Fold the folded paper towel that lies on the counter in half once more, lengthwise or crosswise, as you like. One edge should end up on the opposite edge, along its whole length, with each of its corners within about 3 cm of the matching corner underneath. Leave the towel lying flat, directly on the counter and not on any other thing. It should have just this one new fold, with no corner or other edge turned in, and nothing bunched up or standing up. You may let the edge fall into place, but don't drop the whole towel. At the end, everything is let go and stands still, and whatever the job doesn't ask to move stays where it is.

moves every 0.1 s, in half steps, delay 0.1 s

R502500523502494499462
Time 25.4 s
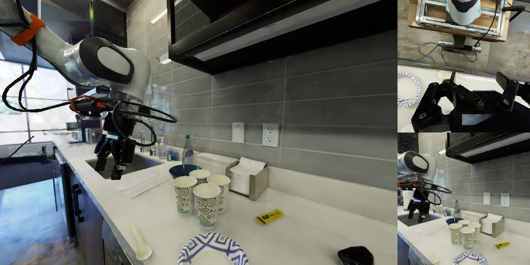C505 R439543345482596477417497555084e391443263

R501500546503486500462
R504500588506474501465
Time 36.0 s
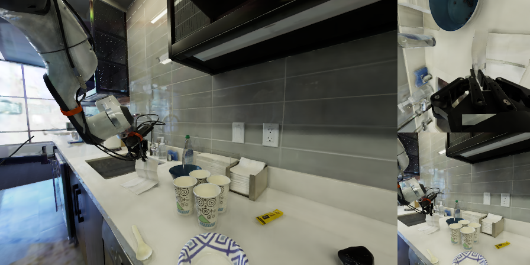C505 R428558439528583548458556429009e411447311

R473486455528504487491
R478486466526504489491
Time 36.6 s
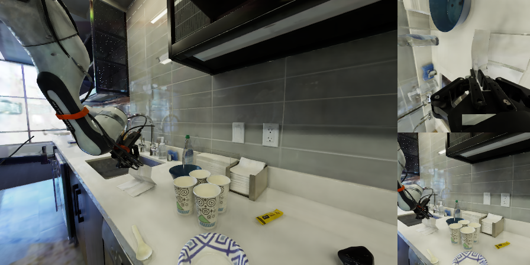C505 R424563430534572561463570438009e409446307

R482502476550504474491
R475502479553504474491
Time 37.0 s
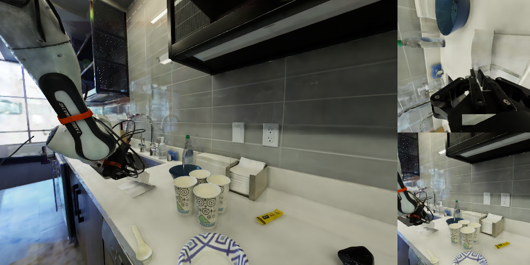C505 R422569425543555572472584453009e407446308

R484484502540498484491
R485486503538498485491
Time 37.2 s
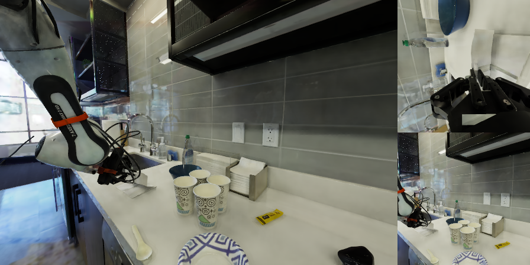C505 R422569424545547576476588460009e406446308

R484488504532498489491
R481488508530498491491
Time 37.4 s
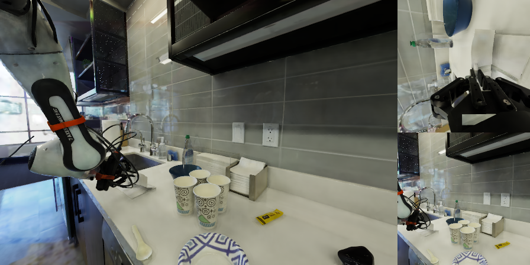C505 R422571422547541578479591465009e405446310

R481484511532496489491
R479484512533496488491
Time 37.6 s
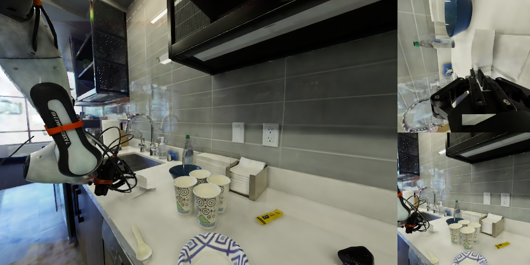C505 R422571422549536580481593469009e404447312

R477488509533496488491
R475488510529494492491
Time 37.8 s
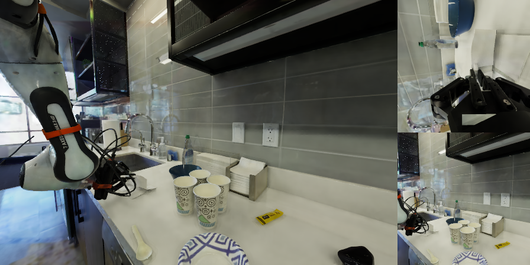C505 R422572421550530581485595475009e404448314

R476484515522494496491
R478478518517494500491
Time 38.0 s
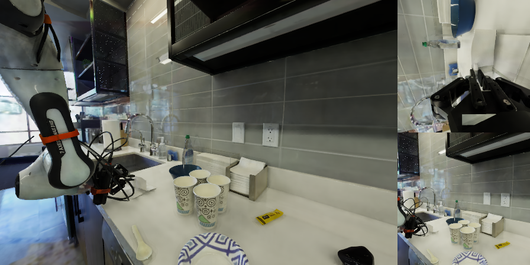C505 R421574420550526582487597477009e404449317

R482470520516494501491
R481470518513494501491
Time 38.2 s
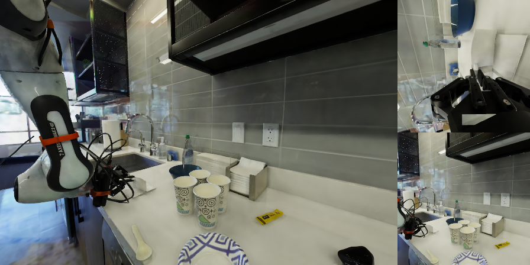C505 R421574420550525583487597478009e404450317

R481470518513496501491
R483474514510496500491
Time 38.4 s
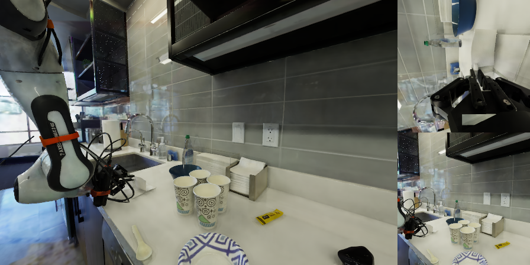C505 R421572421549523584487597480009e403450317

R490482510508498501491
R496488505
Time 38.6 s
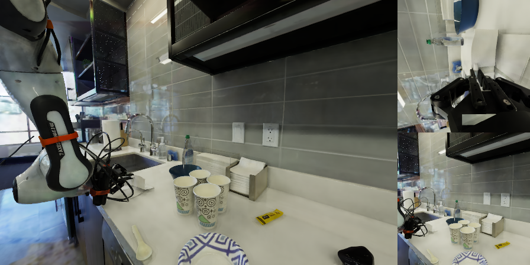C505 R419571422548521585487598483009e403450317

R502492503
R503496500
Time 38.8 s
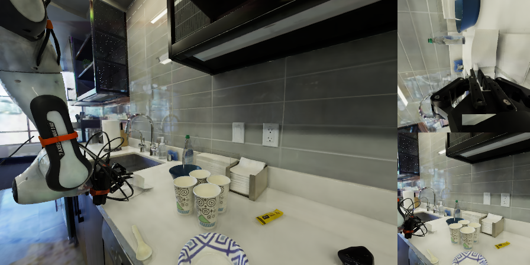C505 R419570423548520585487598484009e403450317

R503496500
hold
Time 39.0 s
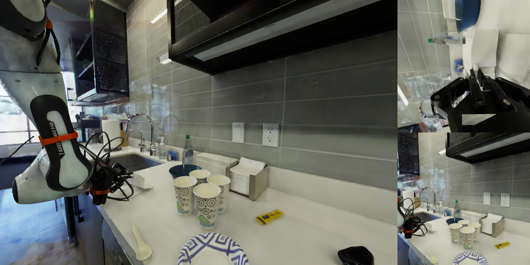C505 R419570423548520585487598484009e403450317

hold
hold
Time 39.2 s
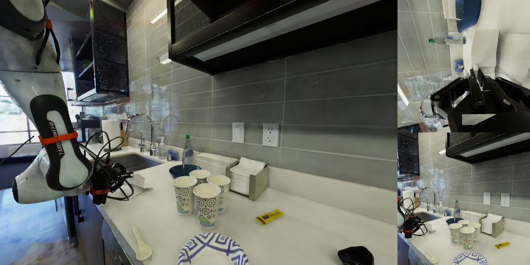C505 R419570423548520585487598484009e403450317

hold
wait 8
R497502492497500500514
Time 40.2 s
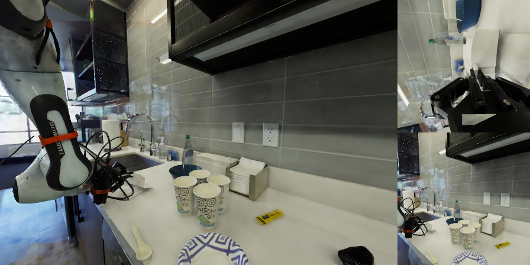C505 R419570423548520585487598484009e403449317

R495502489
R489502478
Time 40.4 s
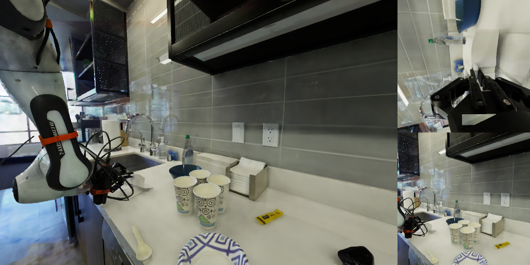C505 R419570423548521585486598484017e403449317

R485502469499500498496
R484502464499502498489
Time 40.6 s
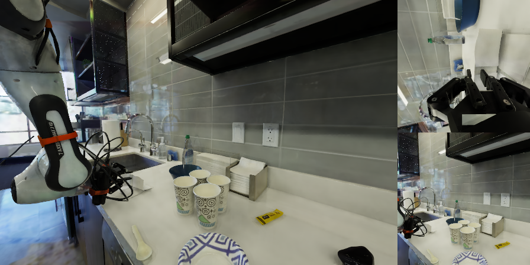C505 R418571421547521585487598483021e403449317

R486498463502502499491
R491496470
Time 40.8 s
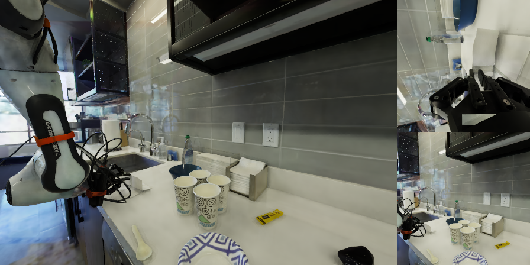C505 R416572419547523585487597482012e403449316

R494492475
R499490481504504499500
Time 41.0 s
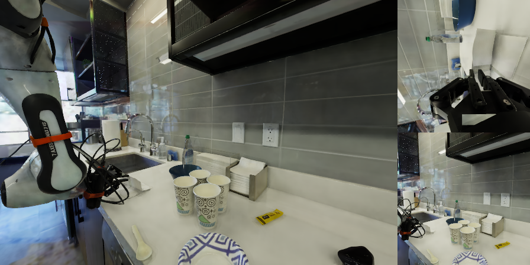C505 R416572418546523586487597481012e402449315

R499490486504504499500
R500490490506504498500
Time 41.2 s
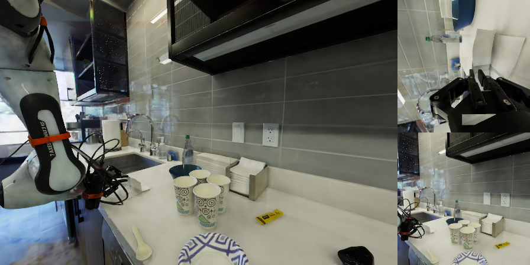C505 R415572417546523586487597481012e402449315

R501490492506506498500
R500490493504506499500
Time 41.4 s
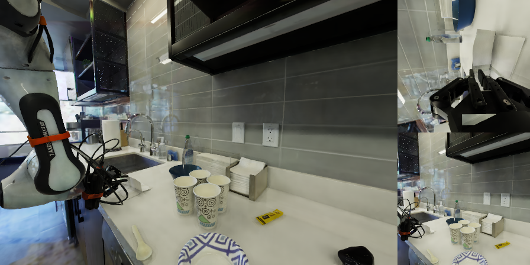C505 R416572417547523585487597481012e402448315

R500492493504504499500
R498494494
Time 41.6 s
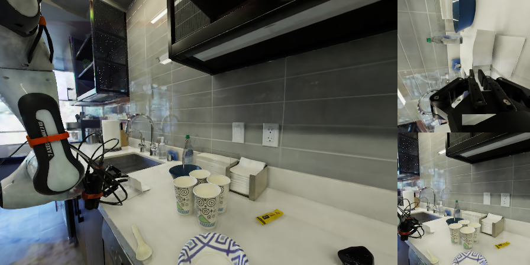C505 R416572417548522585487597482012e402448315

R499494496
R500496497
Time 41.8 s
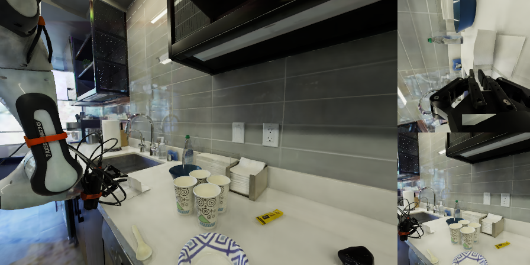C505 R415571416548521585487598483012e402448315

hold
hold
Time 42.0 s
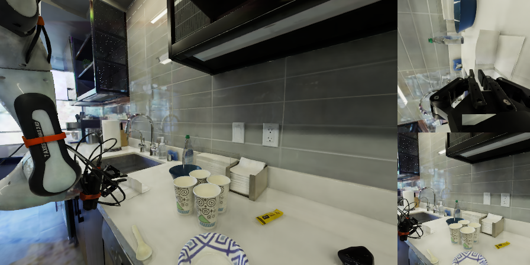C505 R415571416548521585487598483012e401448314

hold
hold
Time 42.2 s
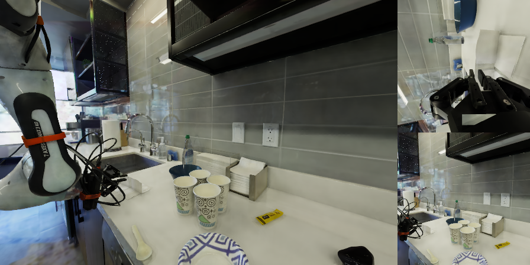C505 R415571416548521585487598483012e401448314

hold
hold
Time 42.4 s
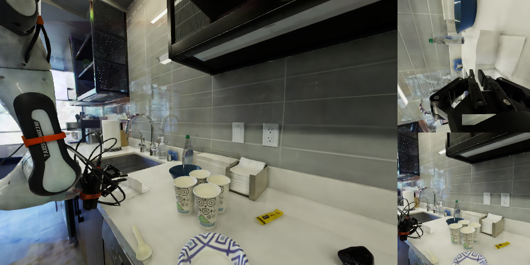C505 R415571416548521585487598483012e401448314

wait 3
R500492500492500506500
R501480502483500510500
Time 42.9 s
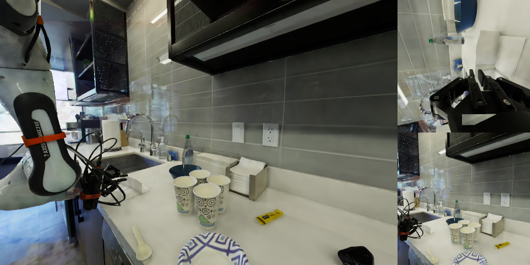C505 R415571416548521585487598483012e401448314

R507464513470500517500
R515446524464500518500
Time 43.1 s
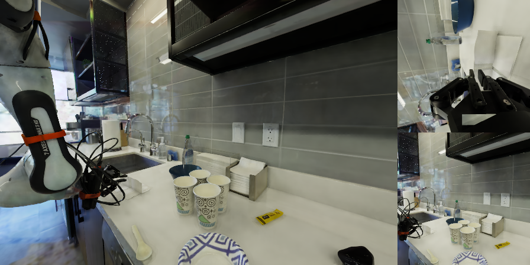C505 R415571416547528583482596477012e402446310

R527444545458500520500
R536452558456498522500
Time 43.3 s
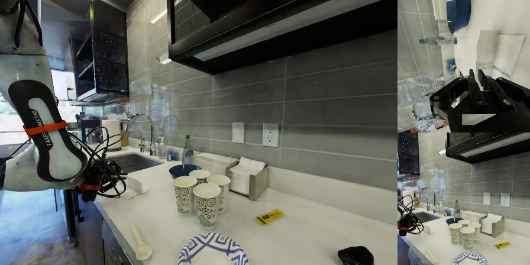C505 R416567417546539580477592469012e403444304

R542480568455498523500
R543506577455498523500
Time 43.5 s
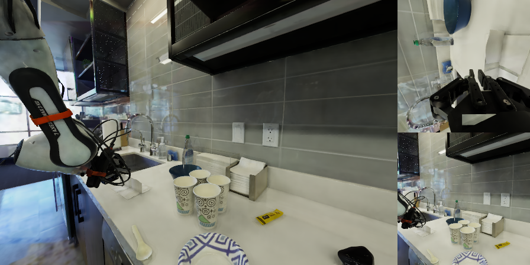C505 R419563421543550575471587459012e404443301

R537538572458496520500
R529562568461494518500
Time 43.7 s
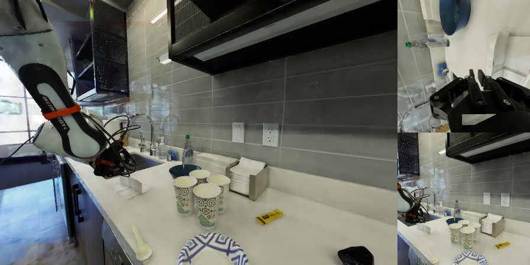C505 R422562425541559569466580451012e406444303

R518578549467494516500
R508582531471494514500
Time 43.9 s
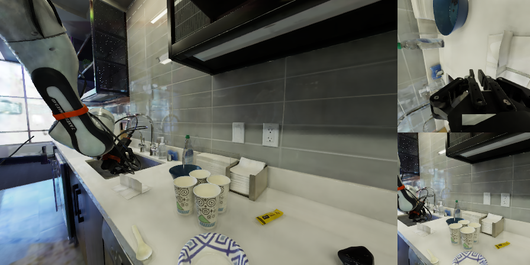C505 R423566427538566564462575445012e408445307

R494568505478494511500
R483550483483494507500
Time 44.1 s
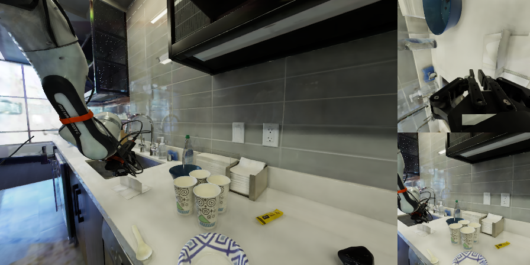C505 R423571428536571560460570441012e409447311

R478532469491494504500
R476522460494496502500
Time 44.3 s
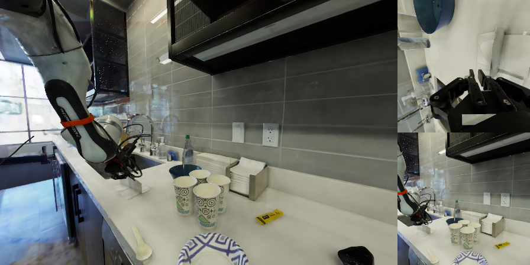C505 R421574426534573559459568439012e410447312

R477514458
R479508461
